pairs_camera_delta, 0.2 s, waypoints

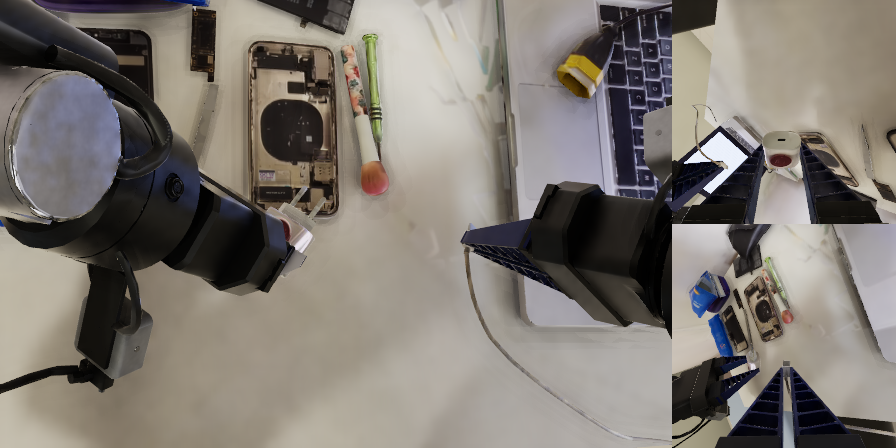R 101 12 653, -65 -18 74, 60 48 64, 10. L -46 16 673, 41 25 88, -75 -46 48, 42. Camera 708, 26 -23 -94

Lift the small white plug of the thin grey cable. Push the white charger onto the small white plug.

R: position x=+14 y=-13 z=-16 rotation rx=-3.9 ry=-10.2 rz=+6.2 grip=-10 | L: position x=+23 y=-14 z=-1 rotation rx=-7.5 ry=+4.6 rz=-14.7 grip=-42
